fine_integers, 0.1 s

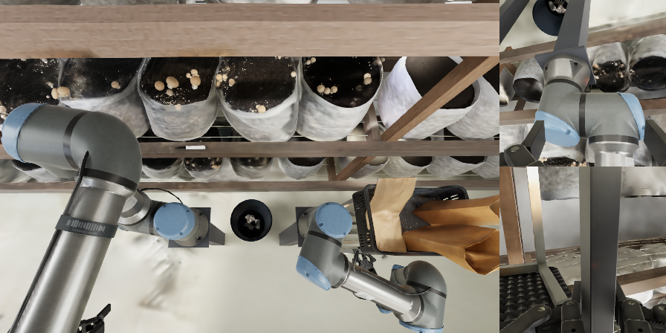R -88 -586 556, 93 36 7, -36 93 0, 29. L -211 406 1270, 54 -21 -81, 26 96 -7, 87. Camera -103 13 1931, 35 0 -94, -1 -100 0
-8763,-58598,55581,-2768,14865,2984,2865,-21142,40569,126991,3068,25130,-1975,8736

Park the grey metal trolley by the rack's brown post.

-8269,-57177,55582,-2779,14868,2976,4,-21129,40572,126982,3081,25133,-1980,8760
